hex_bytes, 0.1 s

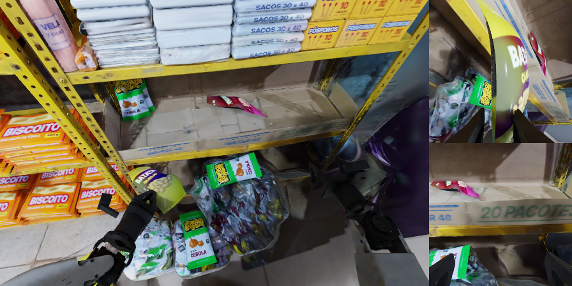R 334 544 330, -17 17 97, 99 0 17, 84. L -181 584 247, 23 36 91, 49 -85 21, 26. Base. Camera 1182, 0 80 60, 100 0 0

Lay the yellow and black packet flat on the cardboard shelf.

80080080080080080011781382A8398238017FAC0C800800800
